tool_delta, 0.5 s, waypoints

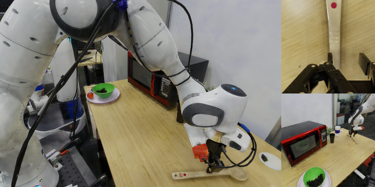R 271 545 377, 1 100 1, 1 -1 100, 51. Camera 596, 1 50 86, 100 -1 0

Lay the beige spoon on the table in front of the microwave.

R497484501501500495499
